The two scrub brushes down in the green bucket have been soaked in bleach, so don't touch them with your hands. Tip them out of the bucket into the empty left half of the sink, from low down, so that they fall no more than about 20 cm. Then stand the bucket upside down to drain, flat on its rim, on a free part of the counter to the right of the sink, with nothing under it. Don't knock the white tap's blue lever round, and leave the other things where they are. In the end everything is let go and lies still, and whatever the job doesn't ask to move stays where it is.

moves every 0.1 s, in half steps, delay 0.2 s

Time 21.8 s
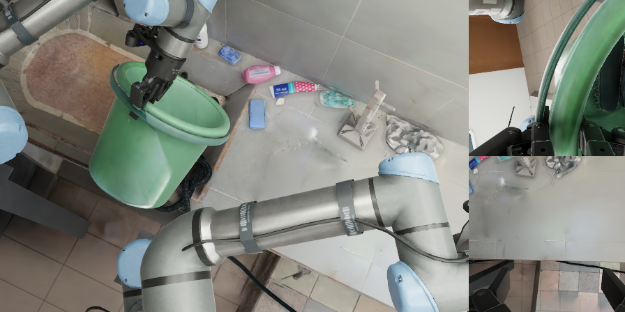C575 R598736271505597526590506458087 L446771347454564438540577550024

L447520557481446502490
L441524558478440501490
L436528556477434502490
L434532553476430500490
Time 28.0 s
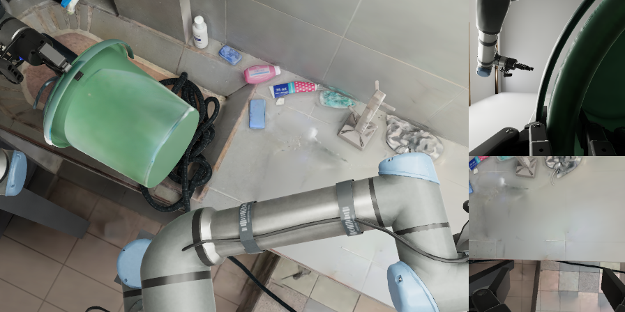C575 R598736271505597526590506458087 L419767364582497443502600498028

L574434432
L573434433503502501490
L562444443
L551454452
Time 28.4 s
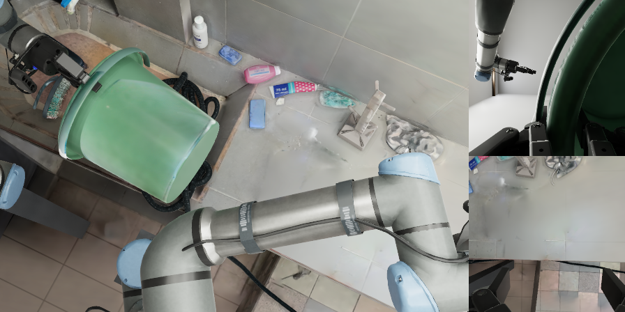C575 R598736271505597526590506458087 L433755352582499443500600499028

L528476474
L512488488
hold
hold
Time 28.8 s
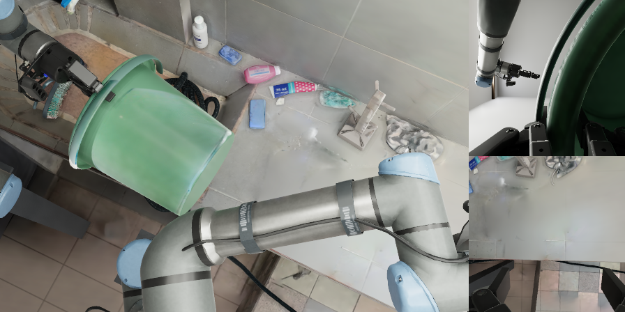C575 R598736271505597526590506458087 L439750346581500442500600499028

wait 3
L507502506
L527510516503498501490
L558524535
L593538549503496501490
L626550558503496497490
L658560555502496495490
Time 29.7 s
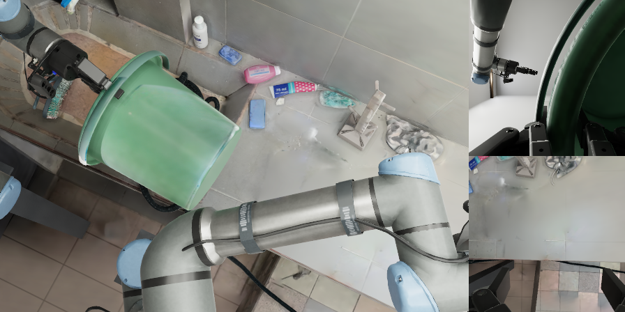C575 R598736271505597526590506458087 L448753351582501443500600502028

L685570547503496492490
L707578528499496489490
L723584505495496485490
L726590475489498481490
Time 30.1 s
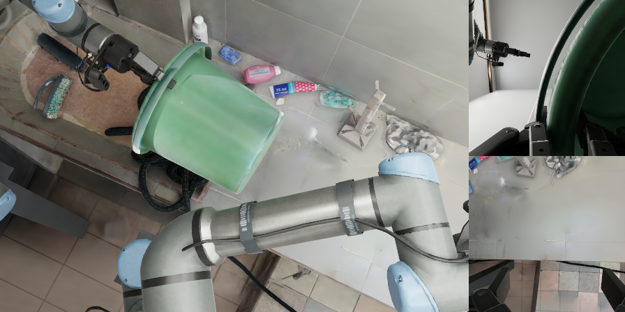C575 R598736271505597526590506458087 L480765360584498446504600504028

L721594444485498478490
L705596414485500476490
L683594391483502477490
L654592376480506476490
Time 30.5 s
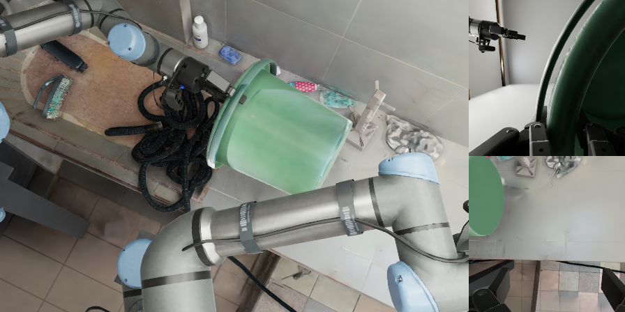C575 R598736271505597526590506458087 L520781352583483447518598496028

L623586370476506478490
L591578372477508480490
L562566387482508484490
L539550413485506487490
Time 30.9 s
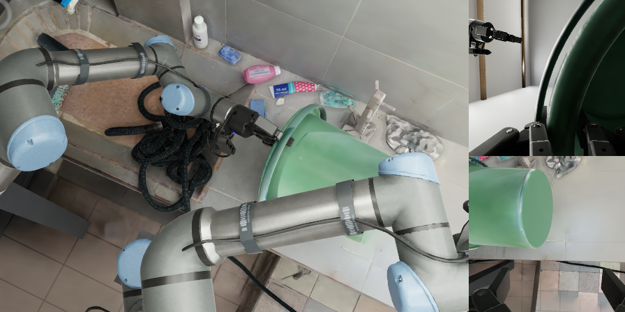C575 R598736271505597526590506458087 L545797329578465448531593483028

L521532446490504493490
L509514476
L504504494
L500500500
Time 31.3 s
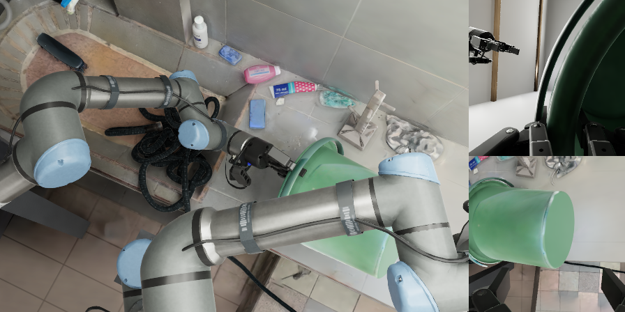C575 R598736271505597526590506458087 L550804317574457448535590475028

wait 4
L512506501499496498490
L523510502498494496490
L532514503498492496490
L527512501
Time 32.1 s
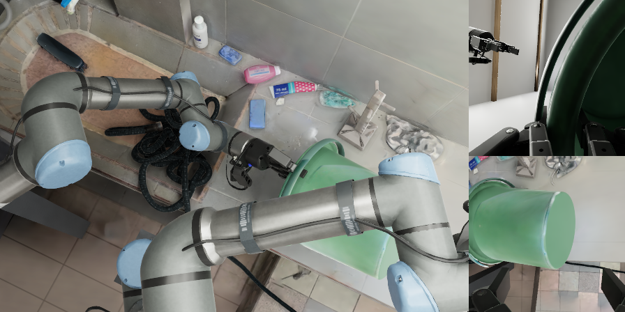C575 R598736271505597526590506458087 L551805317574456450537590475028

L521516503499496498490
L517522508498496496490
L517528512497494495490
L512520508498494496490
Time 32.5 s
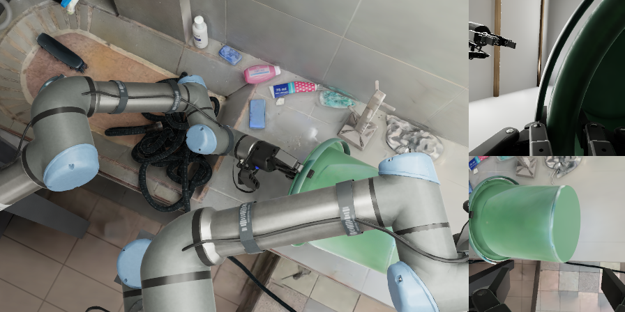C575 R598736271505597526590506458087 L556807318575454452539589476028

L500516509498496496490
L487514510
L479520516498500496490
L483520515
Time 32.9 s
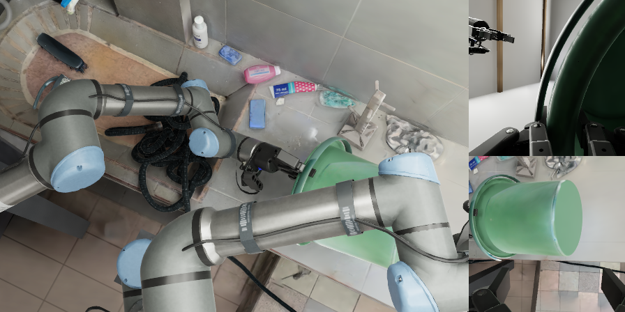C575 R598736271505597526590506458087 L556810319575452455542588476028

L482522513497500499490
L480524514
L475528518
L480526514
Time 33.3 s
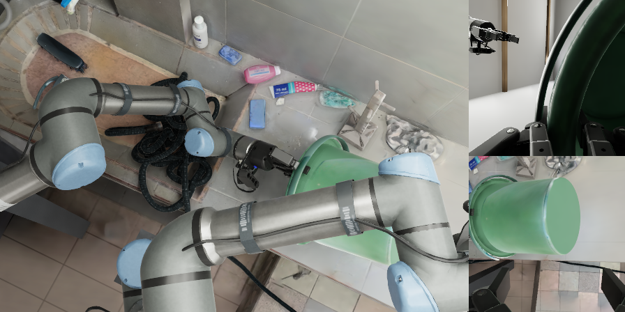C575 R598736271505597526590506458087 L553812322574450455544586475026

L479520512500500500475
L477518513500500500476
L474520516501500502476
L480516514
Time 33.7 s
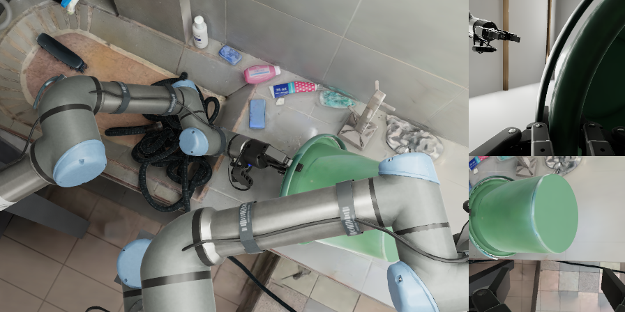C575 R598736271505597526590506458087 L548816324574449456544586475025

L480514514
L478516515
L474520516
L480518514
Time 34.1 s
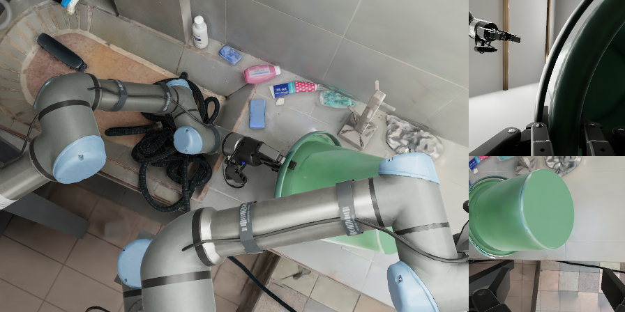C575 R598736271505597526590506458087 L545819327574450455543587475025

L482518513502500504490
L480518514503500505490
L476522515503500507490
L482518513503500507490
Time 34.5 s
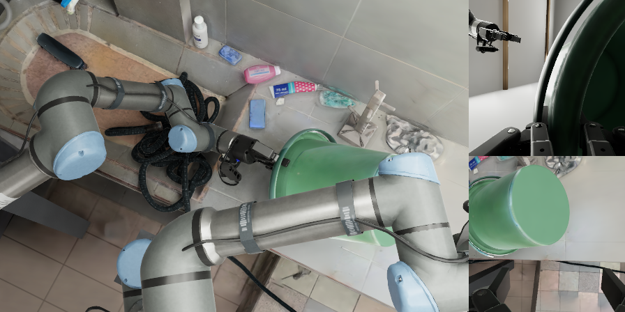C575 R598736271505597526590506458087 L541822329575452455542587476026

L482520513503500507490
L482522513504500509490
L478526515507500510490
L484520512506500508490
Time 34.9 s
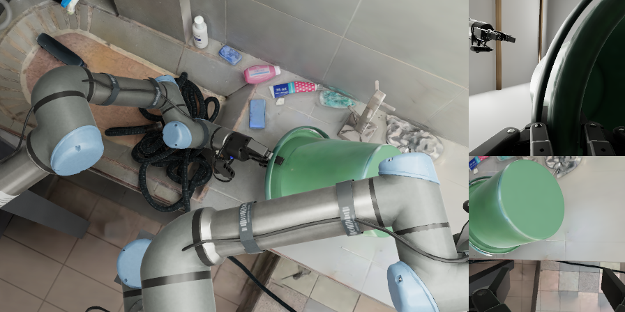C575 R598736271505597526590506458087 L537825331577456454538590477026

L484522512506500508490
L482522513504500509490
L480526514505500511490
L483522510504500509490
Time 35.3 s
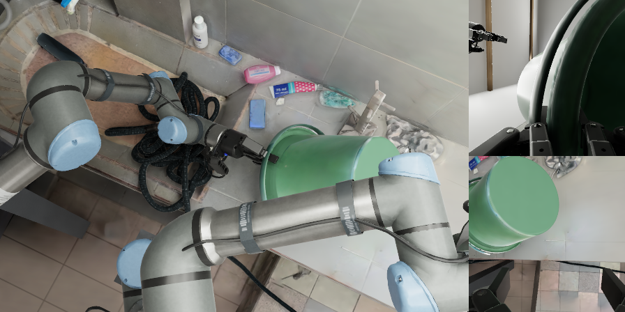C575 R598736271505597526590506458087 L534829333579462452533592481027

L483522510504500509490
L483524510507500510490
L482528513507498510490
L485524509507500510490
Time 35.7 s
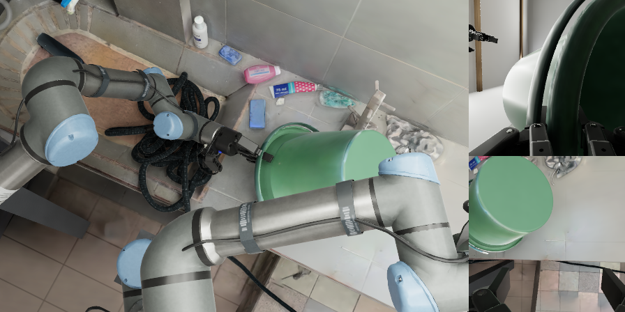C575 R598736271505597526590506458087 L531833335581467451528595483027

L483528510505500511472
L483528510506500513471
L481532511506500513470
L484526508505500511469
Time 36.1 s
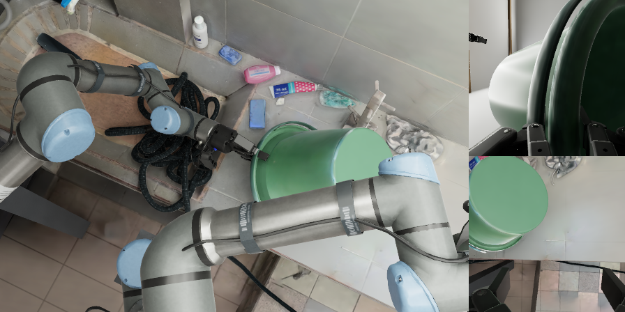C575 R598736271505597526590506458087 L528837337583474450523597488032

L484528508505500511468
L484528508505500511467
L481532511506500513466
L484526508505500511490
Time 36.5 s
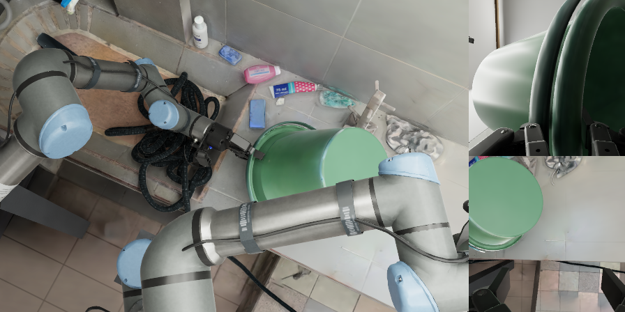C575 R598736271505597526590506458087 L526841338584482450516598491035

L485526509505500511490
L484528508505500511490
L483530510506500513490
L485524507505500511490
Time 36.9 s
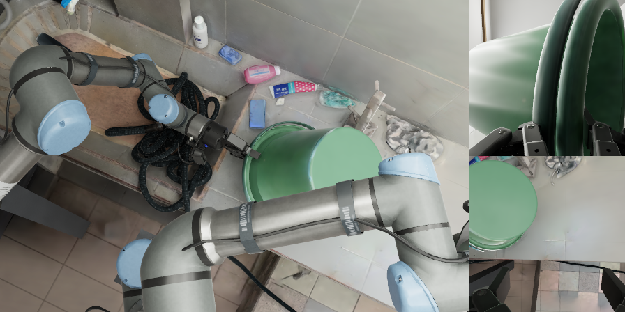C575 R598736271505597526590506458087 L523846340585489449510599495038

L486524509505502511490
L486526509507502510490
L485530509508500512490
L485530507505500511490
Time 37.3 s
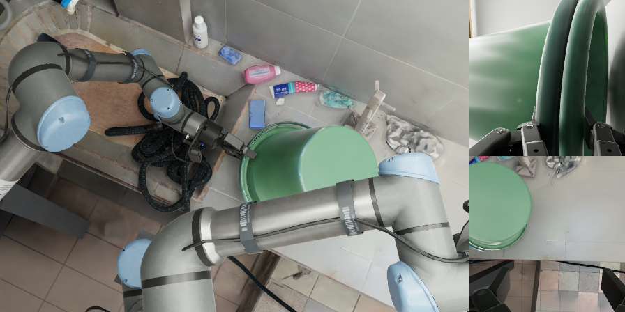C575 R598736271505597526590506458087 L520850342586496448503600499038

L485532507505500511490
L487532506505500511490
L485536507506500513464
L489530505505500511471
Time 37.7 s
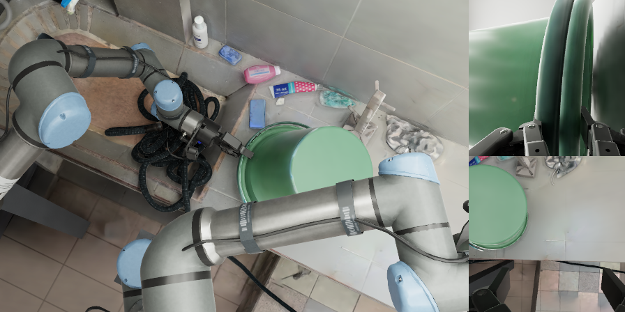C575 R598736271505597526590506458087 L518855343586504449497600503029

L488530508505500511480
L489530505506500513480
L488534508506500513481
L490528507507500510490
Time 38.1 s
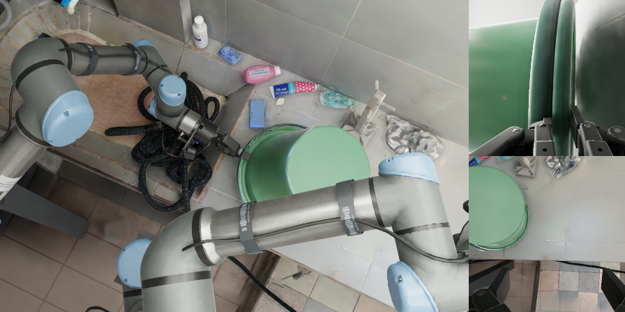C575 R598736271505597526590506458087 L516860344585512449490599506019

L491528504507500510490
L491526504505500511490
L493526503505500511490
L493522503505500511490
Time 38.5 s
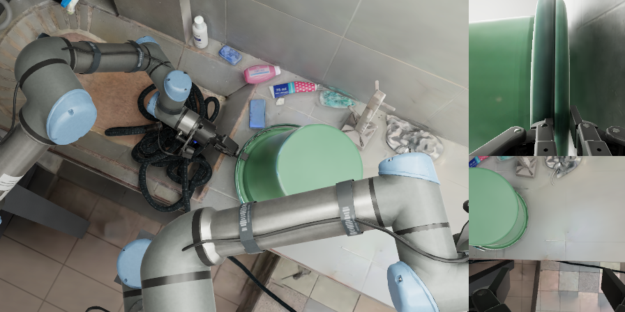C575 R598736271505597526590506458087 L515865345584520450483598511017

L495520503505500511490
L495518503503500507490
L494518501503500507490
L494518501503500507490
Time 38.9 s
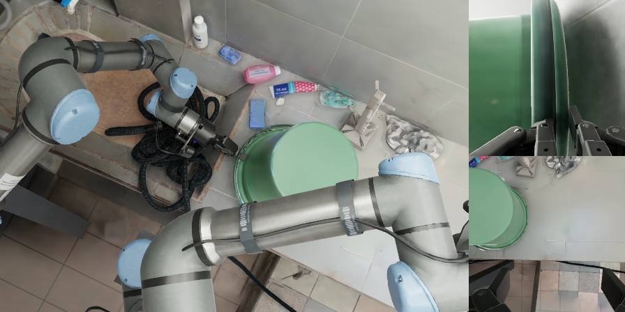C575 R598736271505597526590506458087 L514868346583526451478596514017

L496516500504500509490
L496516500503500507490
L497514499503502507490
L496514500503502507490
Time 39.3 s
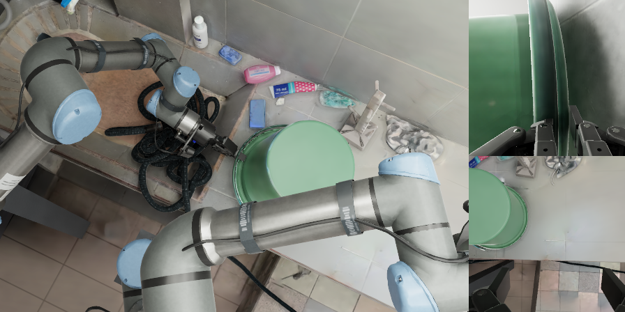C575 R598736271505597526590506458087 L513870346582531452474595517018

L497512499503500507490
L496512500503500505490
L497510499501500506490
L497508499
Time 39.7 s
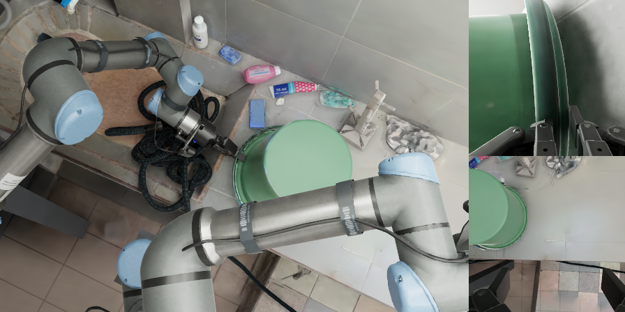C575 R598736271505597526590506458087 L513872346581535453470594519019

L497508499
L497508497502500504490
L497508497503500505490
L497510499503500507490
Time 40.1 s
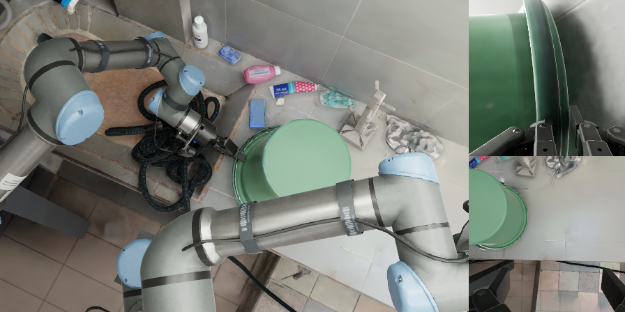C575 R598736271505597526590506458087 L513873347580537453469593519019

L497508499503500507490
L497510499503500507490
L497510497503500505490
L497508499503502505490
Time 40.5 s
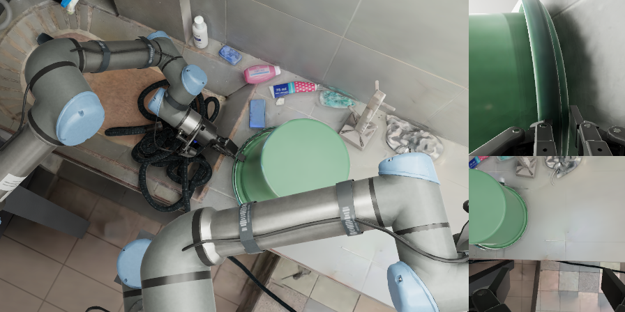C575 R598736271505597526590506458087 L512874347578541454465591522019

L497510497503502505490
L497508499503500507490
L497508497
L497504499
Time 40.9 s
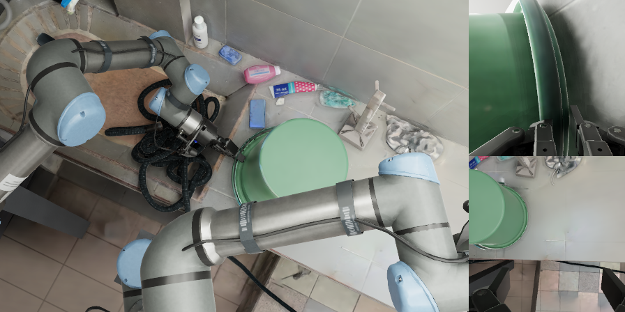C575 R598736271505597526590506458087 L512875347577545454462589524019

hold
hold
L497498499498502501514
L497496499498502501506
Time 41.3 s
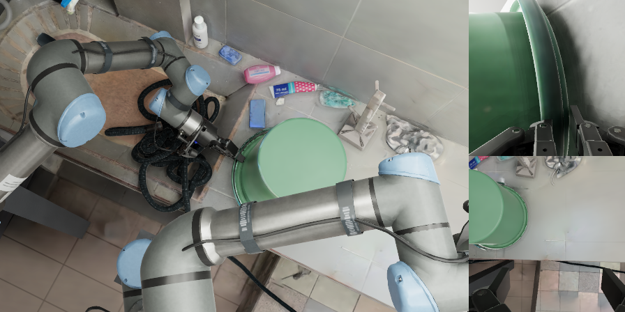C575 R598736271505597526590506458087 L512876347577546455461589524019

L495494503500500500508
L491496504
L485488509
L480480514
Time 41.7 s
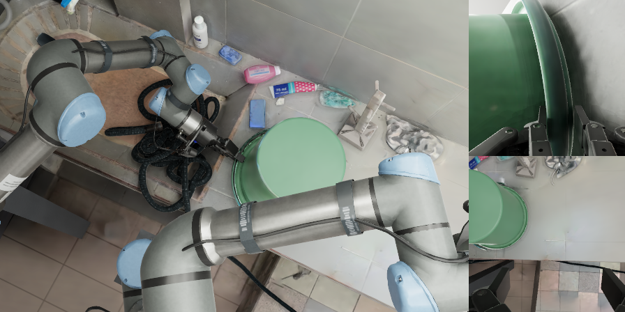C575 R598736271505597526590506458087 L511875347576546455461589524027

L463462524500500500517
L450448530500500500517
L442424536500500500534
L441414534500500500522
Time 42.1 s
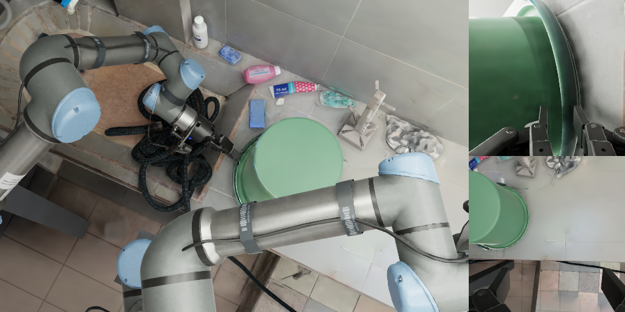C575 R598736271505597526590506458087 L505869351576546455461589524040

L445404534500500500535
L448404531500500500522
L457414526500500500526
L460424523500500500513
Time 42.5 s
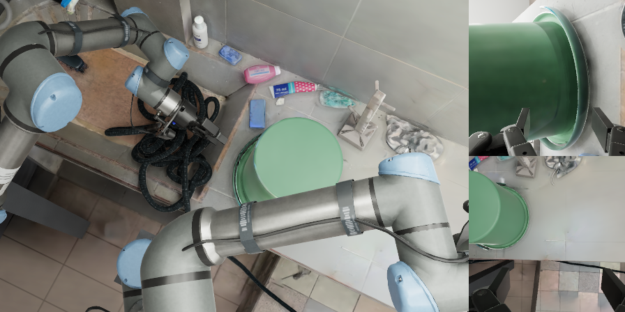C575 R598736271505597526590506458087 L495853357576546454461589524075

L477458513500500500508
L489482505
hold
hold
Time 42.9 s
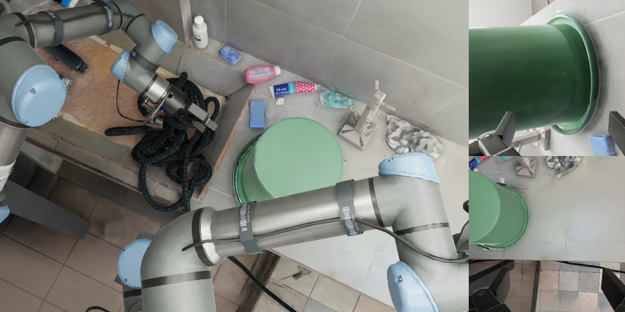C575 R598736271505597526590506458087 L490843360576546455461589524088

hold
hold
hold
hold
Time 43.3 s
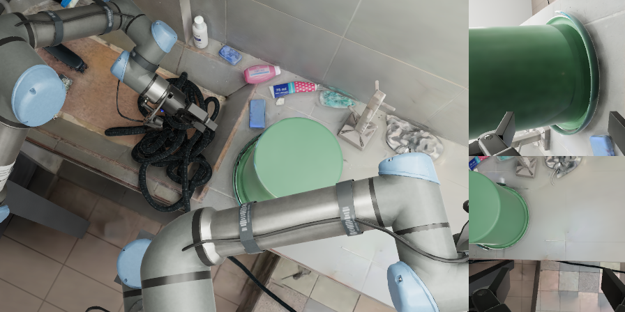C575 R598736271505597526590506458087 L490843359576546455461589524088

hold
hold
hold
hold
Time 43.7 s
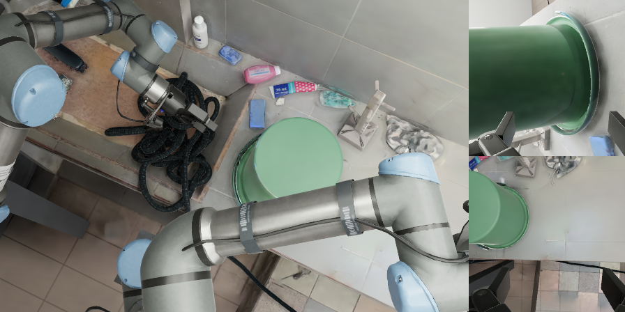C575 R598736271505597526590506458087 L490843359576546455461589524088

hold
hold
hold
hold
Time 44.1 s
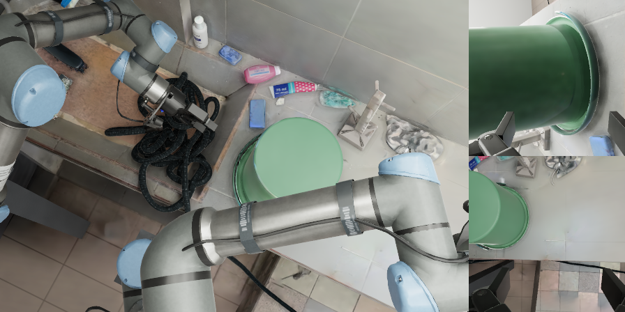C575 R598736271505597526590506458087 L490843359576546455461589524088

done
